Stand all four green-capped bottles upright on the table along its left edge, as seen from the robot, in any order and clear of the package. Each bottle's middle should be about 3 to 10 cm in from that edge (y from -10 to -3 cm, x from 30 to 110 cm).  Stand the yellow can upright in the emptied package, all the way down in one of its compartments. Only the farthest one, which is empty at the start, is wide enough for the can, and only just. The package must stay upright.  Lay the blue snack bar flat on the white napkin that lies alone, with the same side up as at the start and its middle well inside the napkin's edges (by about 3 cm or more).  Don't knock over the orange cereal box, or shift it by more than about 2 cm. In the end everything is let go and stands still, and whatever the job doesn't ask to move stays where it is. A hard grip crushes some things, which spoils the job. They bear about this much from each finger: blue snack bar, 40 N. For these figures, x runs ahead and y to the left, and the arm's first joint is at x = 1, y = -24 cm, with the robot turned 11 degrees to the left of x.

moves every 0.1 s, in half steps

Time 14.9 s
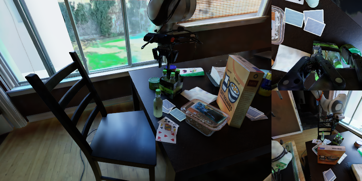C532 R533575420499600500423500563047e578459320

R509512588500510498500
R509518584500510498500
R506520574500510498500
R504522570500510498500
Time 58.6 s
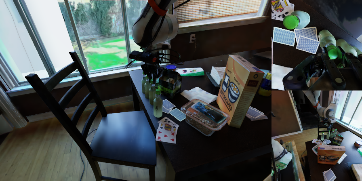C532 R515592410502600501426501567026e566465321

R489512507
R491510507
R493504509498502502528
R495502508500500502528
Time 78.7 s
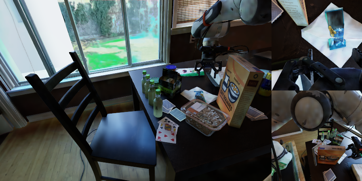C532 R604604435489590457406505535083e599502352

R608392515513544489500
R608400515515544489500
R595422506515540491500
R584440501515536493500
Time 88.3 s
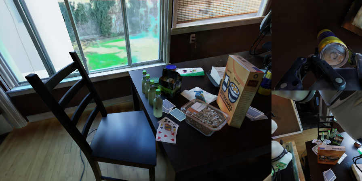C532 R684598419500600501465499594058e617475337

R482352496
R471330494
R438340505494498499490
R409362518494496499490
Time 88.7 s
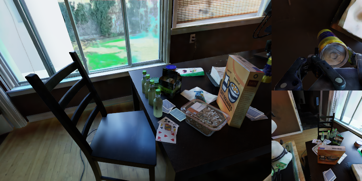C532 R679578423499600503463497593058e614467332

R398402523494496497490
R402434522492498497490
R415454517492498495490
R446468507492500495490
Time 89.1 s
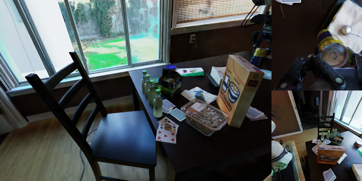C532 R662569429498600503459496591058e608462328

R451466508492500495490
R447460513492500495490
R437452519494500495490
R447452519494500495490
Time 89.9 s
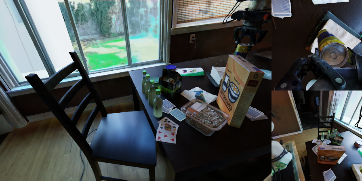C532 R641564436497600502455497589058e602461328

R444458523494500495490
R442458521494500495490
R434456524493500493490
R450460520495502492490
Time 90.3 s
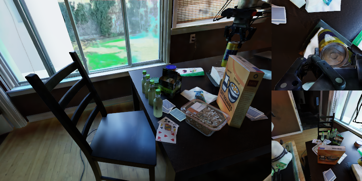C532 R630560440497600502452497588058e599461328

R446462521495500492490
R441464519495500492490
R433464520493500493490
R447468517493500491490
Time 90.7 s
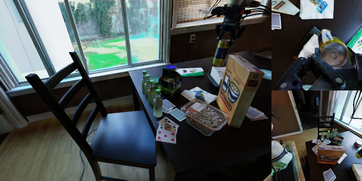C532 R618558443496600502450496586058e596461328

R443470519495500490490
R441472519495500490490
R434474522495500490490
R449478518495502490490
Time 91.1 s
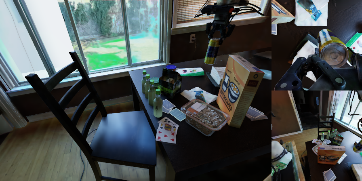C532 R606555445496600502448496585058e593462328

R445480519495502490490
R443482519495500490490
R434482522495500490490
R450484520495502488490
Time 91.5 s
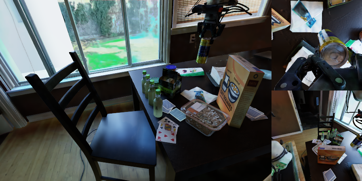C532 R594554447495600502445496584058e590462328

R443486519495502488490
R441488517495500488490
R431488518495500488490
R447488517495500488490
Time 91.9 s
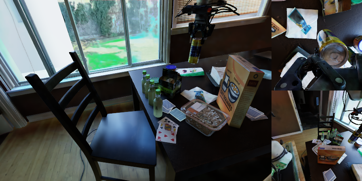C532 R582554448495600501443496582058e587464329

R443488517497502488490
R441490517497502488490
R431490518497500488490
R445490517497502490490
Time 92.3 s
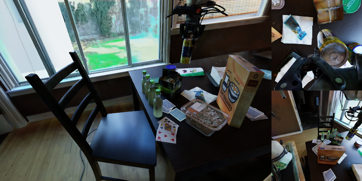C532 R570554449495600501441496581058e583466330

R441490517497502488490
R439490517497502488490
R435490518497500488490
R447490519499500488490
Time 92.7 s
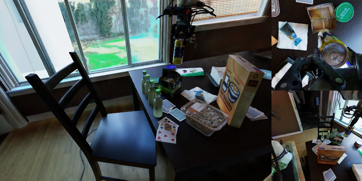C532 R558553449495600501439497579058e580468331

R455494518499502488490
R465496517499502488490
R473498516497504488490
R479498516497504488490
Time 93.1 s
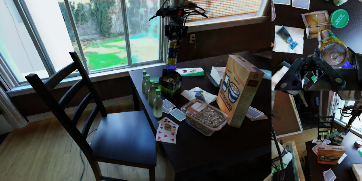C532 R550554450495600500438497578058e577471333

R483496515499504490490
R491496515499504490490
R497498512499506490490
R501500512499506490490
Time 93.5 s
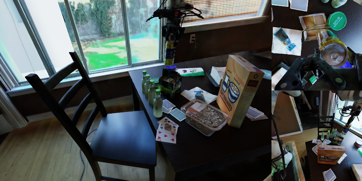C532 R547555451496600500437497578058e576473334

R501504510499506490490
R499506510499504490490
R499506510499504490490
R503502512499504490490
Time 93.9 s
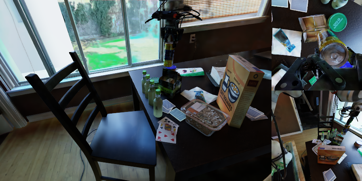C532 R546557450496600500437498577058e575474334

R507498513501506490490
R509494513501506490490
R511492513501506490490
R511490513501506490490
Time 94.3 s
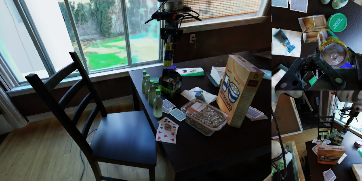C532 R545557451496600500437498578058e575475335

R511490513501506490490
R509492509499504492490
R507494507499504494490
R504496504
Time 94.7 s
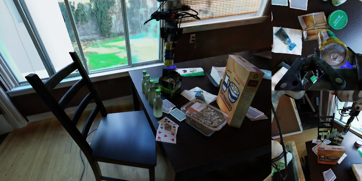C532 R546556452500600500439500579058e574476335

R504498504
R506500501
R504500500
hold
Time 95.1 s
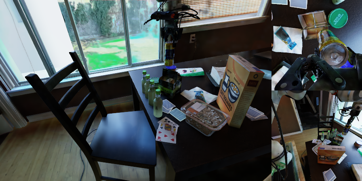C532 R547556452501600500439500579058e574477336

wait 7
R500512496
R499526494
R497540492
R496554494
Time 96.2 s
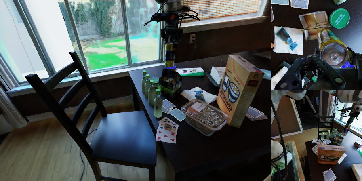C532 R547559451501600499439502580058e574477336

R494560497
R494562499
R494560501
R494556501
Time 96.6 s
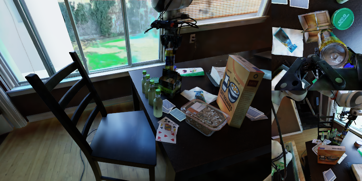C532 R547567451502600498439502580058e573478337

R494546503504492504490
R492538503504484506490
R492532503504474506490
R492528501503468506490
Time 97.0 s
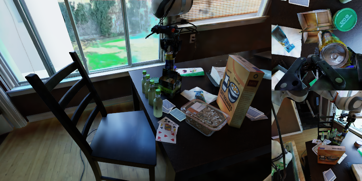C532 R547572451502600499434502575058e572479337

R492526501503464506490
R494526503503462506490
R496526504503462506490
R499528506502460504490
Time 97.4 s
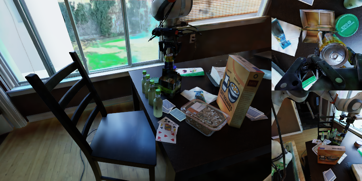C532 R546575451501600499422502563058e572480337

R501522506502470504490
R502526502502492502490
R502530500504514502490
R504534500504522502490
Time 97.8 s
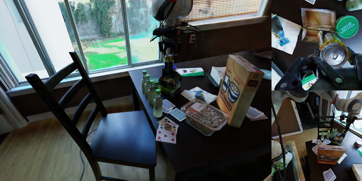C532 R546575451501600499420501559058e573480338

R504534500504520502490
R504532498502512502490
R504532498502508502490
R504532498502506502490
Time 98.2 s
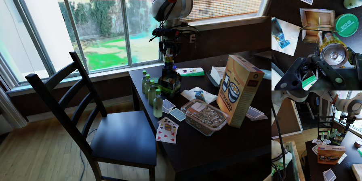C532 R546575451501600500423501563058e573480338

R504530498
R504530498
R502526496
R500514496
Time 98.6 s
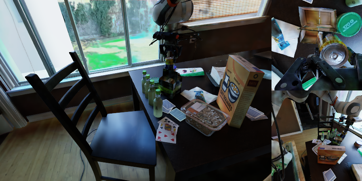C532 R547580450501600500424501565058e573480338

R496498500
R492484505
R492478505
R494478503
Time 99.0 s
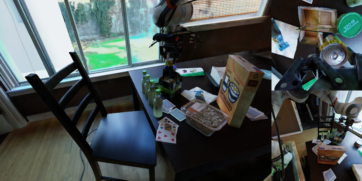C532 R547581450501600500424500565058e573480338

R496482502
R498486500
R500494498
hold
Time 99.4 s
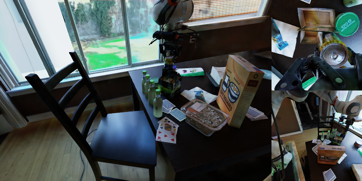C532 R546579451500600502424499565058e573480338

R502504496
R502504496
R502504496
hold
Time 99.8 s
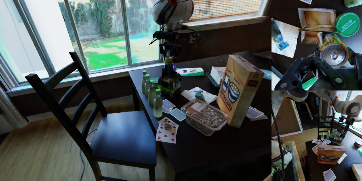C532 R547579451500600501424499565058e573480338

hold
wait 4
R500514502
R500528502
R500544502500502500490
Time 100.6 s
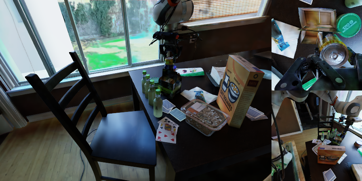C532 R547580450500600500424500565058e573480338

R500556502
R499564506
R497566508504504502490
R497564510504506502490
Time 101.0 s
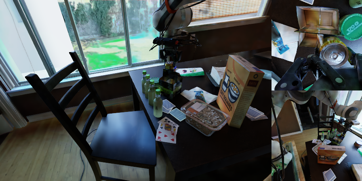C532 R547588449501600498424502565058e572483339

R499560510504506502490
R499550510506504501490
R499542510506504501490
R499536510506504501490
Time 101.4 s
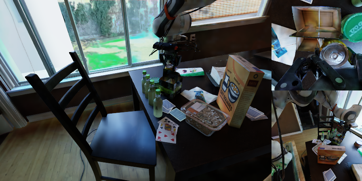C532 R547594449501600498425502566058e572486341

R499534508504504502490
R501534508504504502490
R501534508
R501538508
R501544508
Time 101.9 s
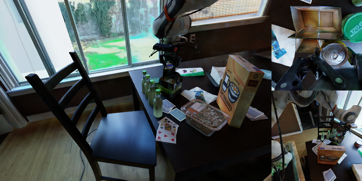C532 R547595449500600498426501567058e572486341

R501542508
R501540508
R501540508
R501538508
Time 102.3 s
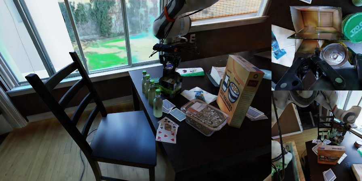C532 R547596450500600498426501567058e572487341

R501536508
R501534508
R501532506
R501530506
